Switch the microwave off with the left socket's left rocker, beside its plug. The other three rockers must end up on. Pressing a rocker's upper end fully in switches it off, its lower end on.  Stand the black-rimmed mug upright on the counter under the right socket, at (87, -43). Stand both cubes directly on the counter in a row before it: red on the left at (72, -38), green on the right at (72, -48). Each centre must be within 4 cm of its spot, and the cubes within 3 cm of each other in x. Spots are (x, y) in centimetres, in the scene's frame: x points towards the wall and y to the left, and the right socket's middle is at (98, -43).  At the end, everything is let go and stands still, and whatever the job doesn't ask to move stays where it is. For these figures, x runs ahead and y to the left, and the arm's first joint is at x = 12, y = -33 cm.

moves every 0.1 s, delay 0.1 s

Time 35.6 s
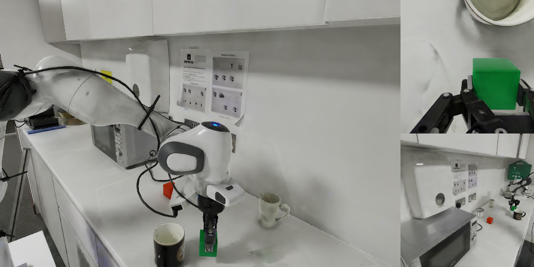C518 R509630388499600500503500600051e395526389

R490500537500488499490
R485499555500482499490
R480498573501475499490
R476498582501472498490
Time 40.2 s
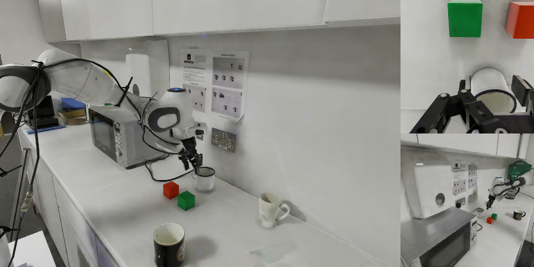C518 R494615476519597517430501571052e385523402

R492451566521503480472
R493450565521503480482
R493448564521502480471
R495447564521502480477
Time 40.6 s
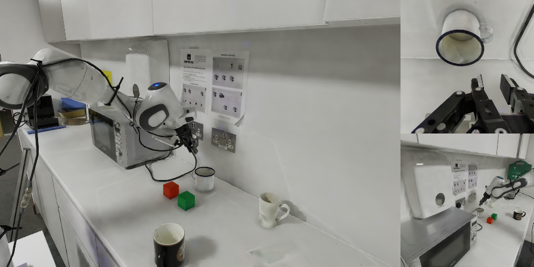C518 R495603499540584537430501572024e382522404

R496450562519502481481
R499454562518502483490
R501465548513501487495
R504471537510501491500
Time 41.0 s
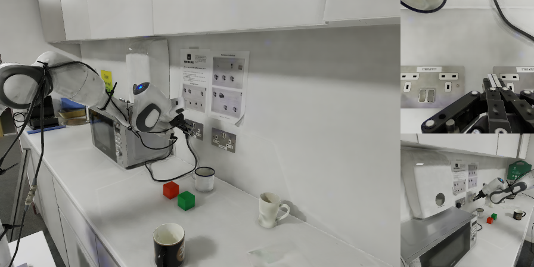C518 R493590518555565553431500572000e381524407

R506479521506502494500
R507483510503502497500
R505486504
R503486502
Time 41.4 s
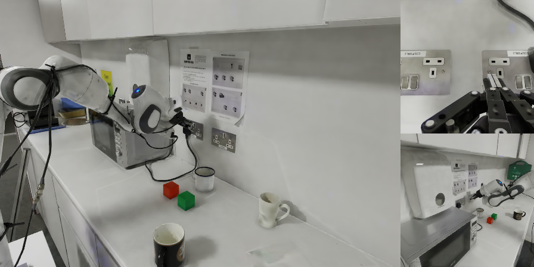C518 R494587525558558556431500572000e382525411

R502487501
R502488501
R501490501
R499494500
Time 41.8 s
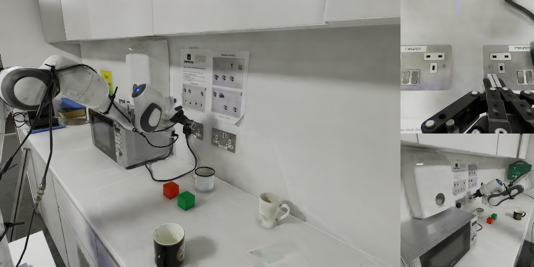C518 R495585525559557557431500572000e382526411

R499498499
R498500498
R498500498
R498500498
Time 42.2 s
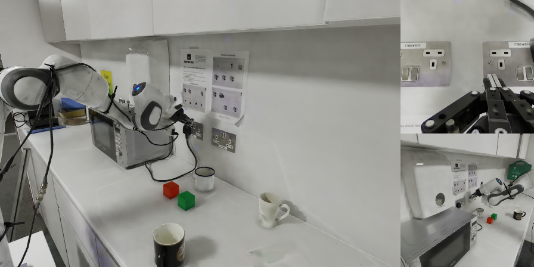C518 R495584526560557556431500573000e382526412

R498499498
R499499498
R499499498
hold
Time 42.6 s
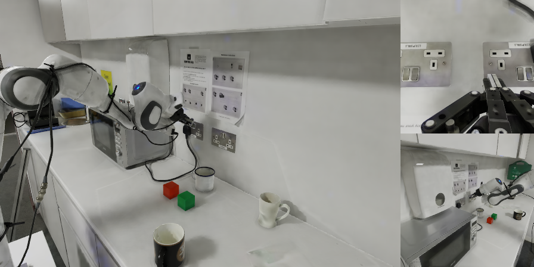C518 R495584526559558556432500573000e382525412

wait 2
R499501499
R499501499
R496503505
R493505510
R484510526
R478514541
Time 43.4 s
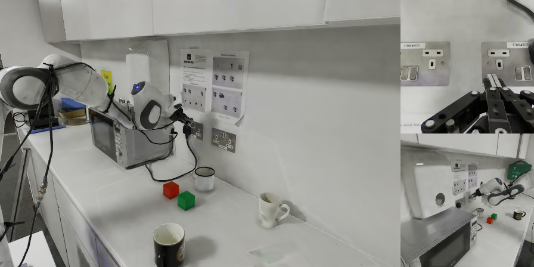C518 R494584527559558556431500573000e381526412

R477517552
R481517558
R497512550
R510507541
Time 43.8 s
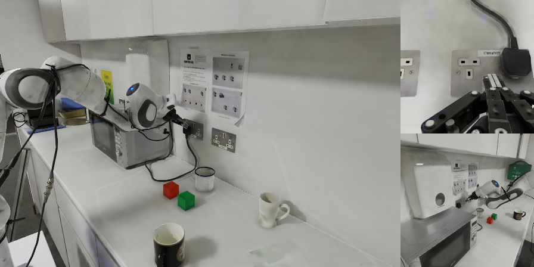C518 R485588538558559556431499572000e379528418

R516502527
R516500517
R512500512
R508500510
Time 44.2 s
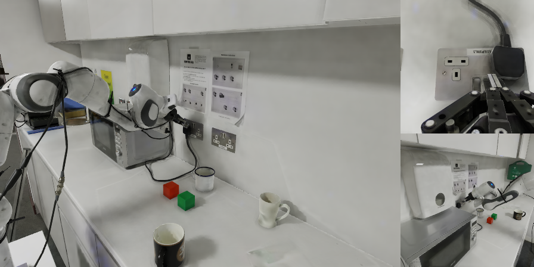C518 R486589544559559556431500573000e381531423

R507501509
R506501509
R505502508
R504502506
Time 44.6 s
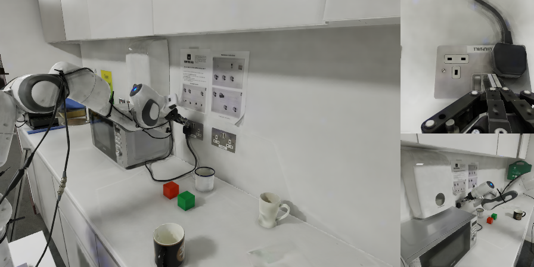C518 R487589545559558556431500573000e381532424

R503501504
R501500502
hold
R499499499
